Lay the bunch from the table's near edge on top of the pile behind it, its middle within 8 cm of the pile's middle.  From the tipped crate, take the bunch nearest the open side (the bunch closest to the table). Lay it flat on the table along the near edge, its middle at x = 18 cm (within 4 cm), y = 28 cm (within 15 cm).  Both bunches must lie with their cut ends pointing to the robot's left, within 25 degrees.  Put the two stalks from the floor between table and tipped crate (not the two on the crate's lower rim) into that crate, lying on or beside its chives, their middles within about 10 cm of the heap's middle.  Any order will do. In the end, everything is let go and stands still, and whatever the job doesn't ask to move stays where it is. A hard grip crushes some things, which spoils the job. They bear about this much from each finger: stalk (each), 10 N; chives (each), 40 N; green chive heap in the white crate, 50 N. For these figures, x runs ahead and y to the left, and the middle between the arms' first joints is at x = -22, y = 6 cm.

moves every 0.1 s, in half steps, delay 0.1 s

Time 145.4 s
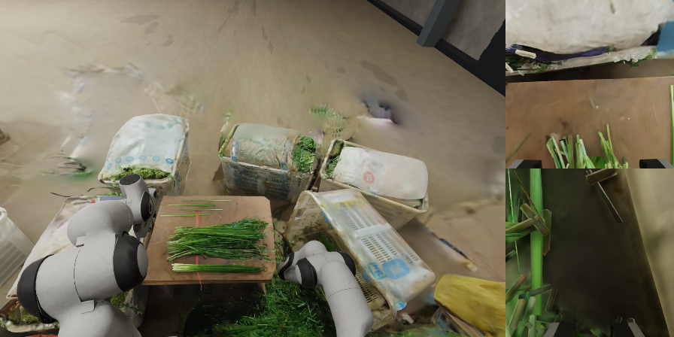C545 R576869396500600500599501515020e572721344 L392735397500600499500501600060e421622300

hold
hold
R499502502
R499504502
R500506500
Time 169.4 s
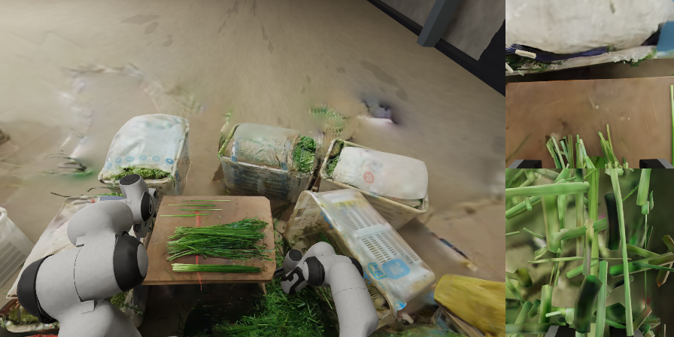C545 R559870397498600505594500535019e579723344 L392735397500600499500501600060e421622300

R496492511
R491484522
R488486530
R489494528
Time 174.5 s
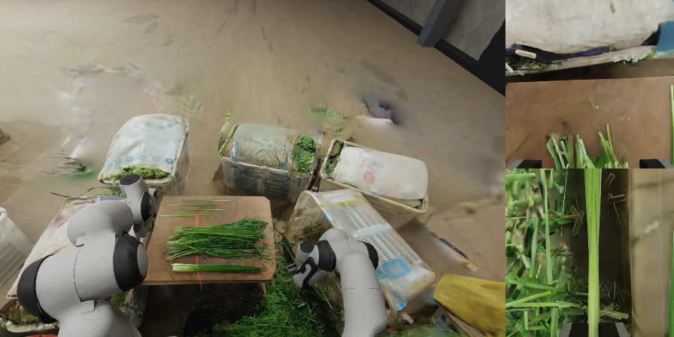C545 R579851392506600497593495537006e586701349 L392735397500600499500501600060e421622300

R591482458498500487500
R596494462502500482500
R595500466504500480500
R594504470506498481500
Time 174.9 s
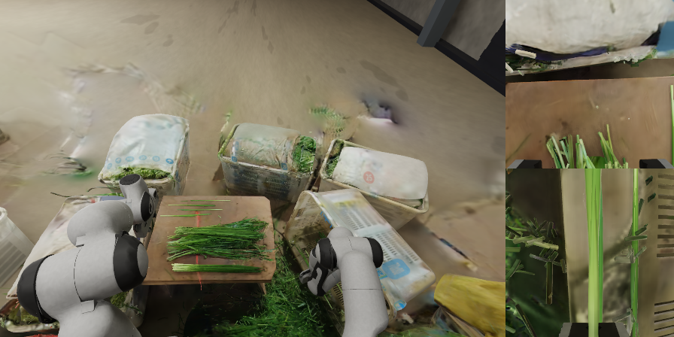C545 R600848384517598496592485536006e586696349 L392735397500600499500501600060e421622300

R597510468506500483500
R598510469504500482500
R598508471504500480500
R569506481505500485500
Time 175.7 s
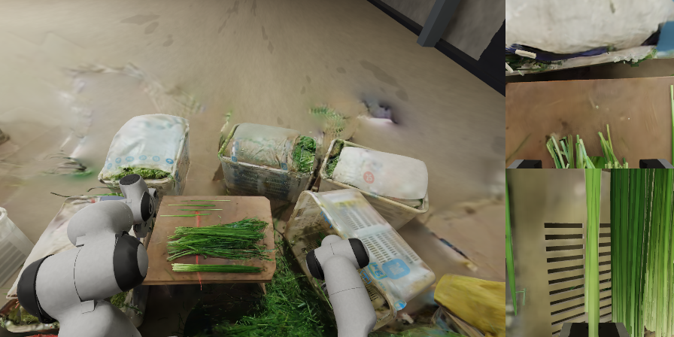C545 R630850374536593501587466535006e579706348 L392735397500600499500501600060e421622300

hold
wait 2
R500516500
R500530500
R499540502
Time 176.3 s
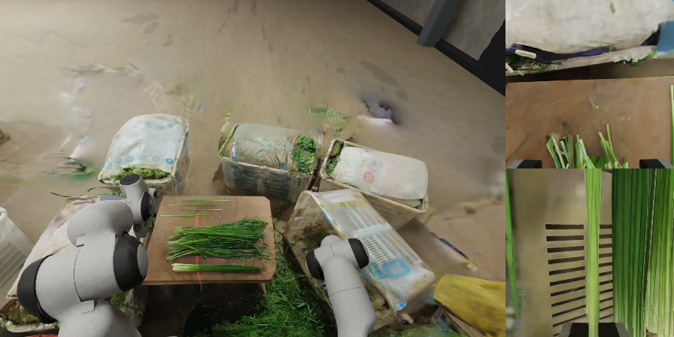C545 R629851374536593501587466535006e579707348 L392735397500600499500501600060e421622300

R501540503499498502500
R503532503
R503530503
R501518503500500500515
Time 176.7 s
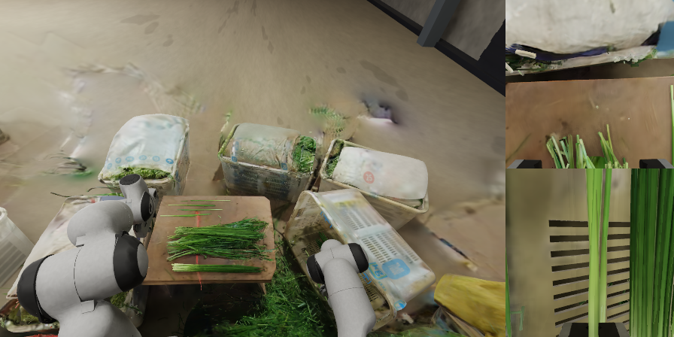C545 R630858374536593501587466536006e581713347 L392735397500600499500501600060e421622300

R497508501500500500515
R500500500500500500508
R502498501
hold
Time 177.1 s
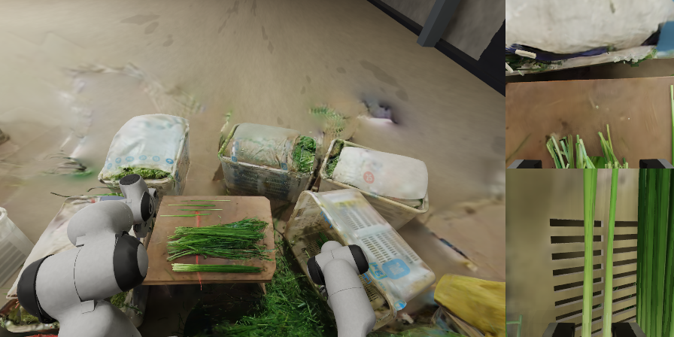C545 R629860374536593501587466536021e582715347 L392735397500600499500501600060e421622300

hold
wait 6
R492480498
R485460495
R466440495499500502500
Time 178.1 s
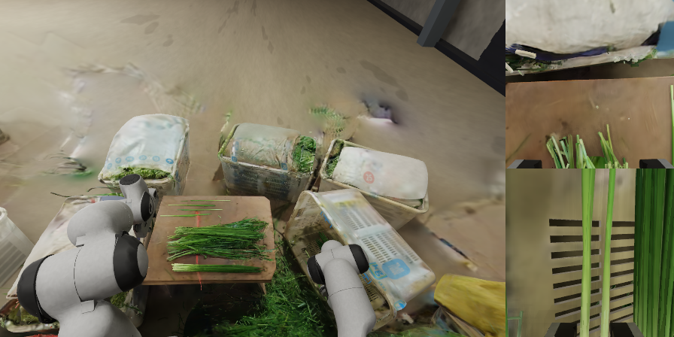C545 R629858374535594501587467536019e581713347 L392735397500600499500501600060e421622300

R453436497499500504500
R429452506496500511500
R411466515494500517500
R407472520494500517500
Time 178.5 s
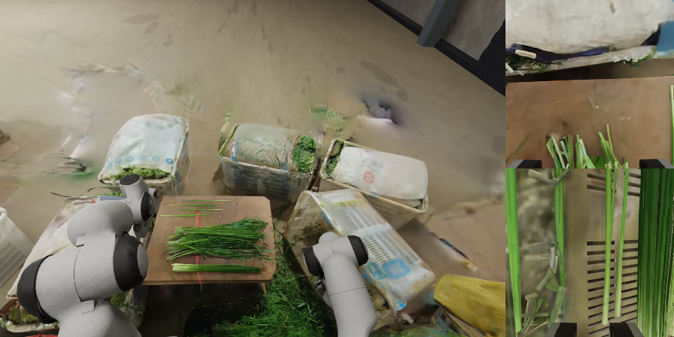C545 R616847375530595500589472537019e577699349 L392735397500600499500501600060e421622300

R410466519495500515500
R417448511496500511506
R422430506499500508506
R448408500503500499510
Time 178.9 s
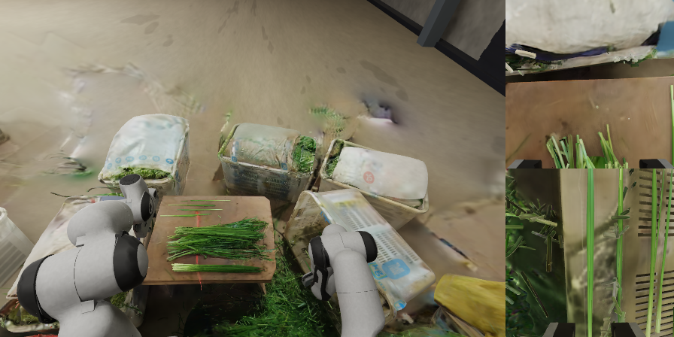C545 R598838379520598498591482538023e578686348 L392735397500600499500501600060e421622300

R458400493504500493507
R466402493505500491510
R471408493506502494507
R485434493504502495507
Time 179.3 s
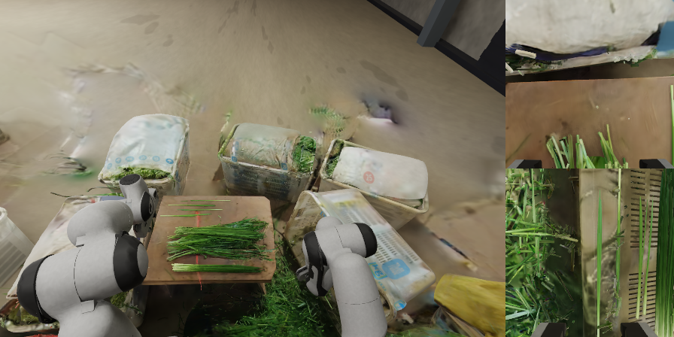C545 R588817379523597501590478538035e569668342 L392735397500600499500501600060e421622300

R491456495
R496484499
hold
hold
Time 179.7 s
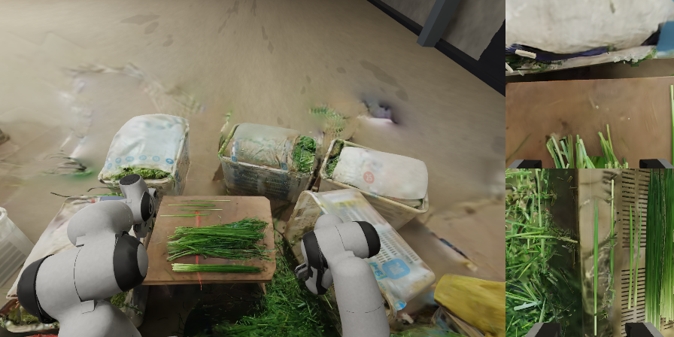C545 R587809378525597502590476537038e566659338 L392735397500600499500501600060e421622300

hold
hold
hold
hold
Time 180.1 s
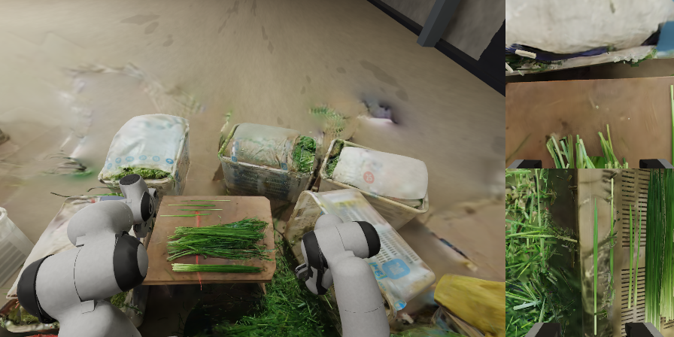C545 R587809378525597502590476537038e566659338 L392735397500600499500501600060e421622300

hold
hold
hold
hold
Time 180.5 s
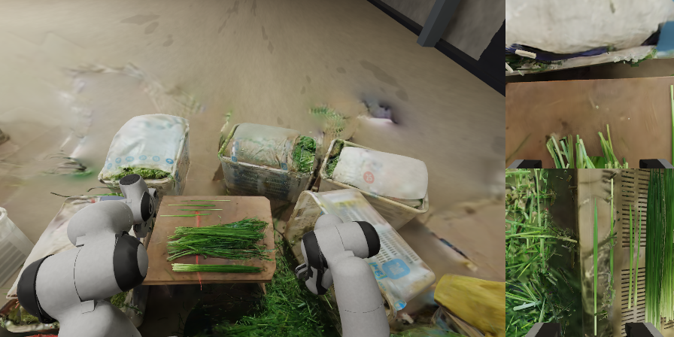C545 R587810378525597502590476537038e566660338 L392735397500600499500501600060e421622300

hold
hold
hold
hold
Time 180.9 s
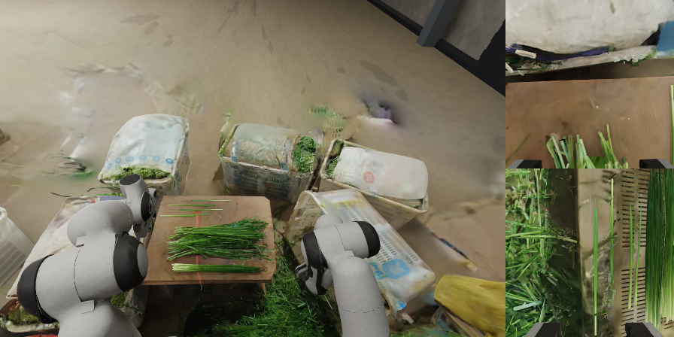C545 R587810378525597502590476537038e566660338 L392735397500600499500501600060e421622300

done
